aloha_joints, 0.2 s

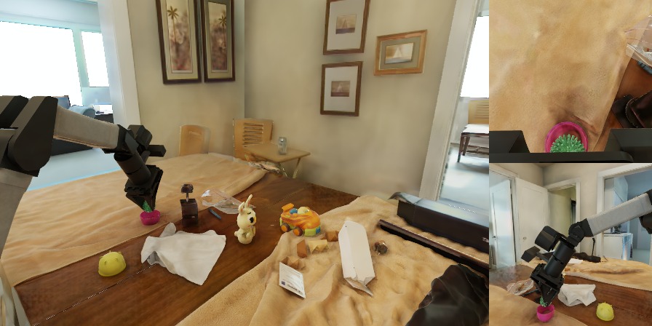R joints 37 123 101 -34 1 -1, 411 306 68, 45 32 -83, 60 -80 2, 26. Camera 126 -466 437, 63 72 -29, 76 -65 0
[0.645, 2.142, 1.761, -0.599, 0.012, -0.013, 0.35]

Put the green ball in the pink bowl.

[0.644, 2.144, 1.776, -0.617, -0.007, -0.014, 0.29]
